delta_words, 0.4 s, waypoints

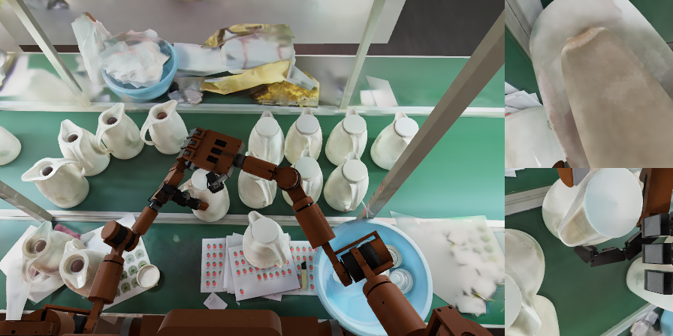R -154 1038 515, 18 98 -9, 22 -13 -97, 90, tips -130 -41 141, -193 -141 128, -172 -172 123, -146 -197 111. L -184 1145 493, 76 43 -49, 14 63 76, 89, tips -127 33 146, -189 154 114, -163 182 115, -131 203 103. Camera 1271, -1 88 47, 100 2 0

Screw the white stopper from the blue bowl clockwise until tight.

R left 2 down 2 away 2 tipaway 1 ccw 3 tipleft 2 close 1t500499500i500500500r499499500 L right 1 down 1 near 2 tipaway 0 close 2t500500500i500500500m500500500r500500501
